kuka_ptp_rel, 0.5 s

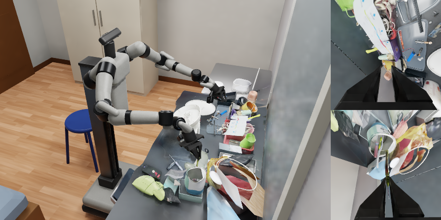R joints -42 52 -24 -89 -56 -33 -65, 598 -332 262, 47 -17 -86, 60 78 18, 8. L joints -25 52 -25 -99 -52 7 -49, 603 328 175, 65 10 -76, -74 35 -58, 26. Camera 768 -1210 1123, -29 77 -56, 94 35 0

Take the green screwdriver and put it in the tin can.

R: PTP_REL {A1 0.02, A2 -0.01, A3 0.12, A4 0.14, A5 -0.07, A6 -0.18, A7 0.12}
R: GRIP(2.1)
L: PTP_REL {A1 1.58, A2 -16.85, A3 1.62, A4 16.82, A5 -2.40, A6 8.08, A7 -0.42}
L: GRIP(22.1)
